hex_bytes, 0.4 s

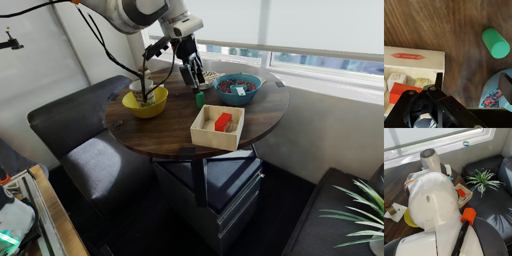R -8 283 589, 23 97 -5, 25 -1 97, 73. Camera 393, -7 61 79, 99 12 0

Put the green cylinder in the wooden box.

89B8DA7FE80A82F7EF788
